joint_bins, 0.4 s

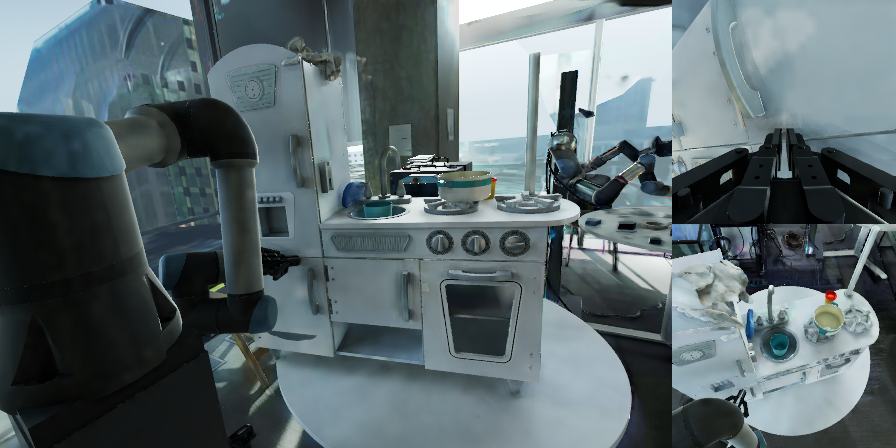R joints -151 -9 111 -264 -137 -151, 485 215 358, 92 -33 -21, 38 89 27, 6. Camera -83 -371 646, 77 59 -24, 58 -81 -10

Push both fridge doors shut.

128 129 129 126 128 128 22
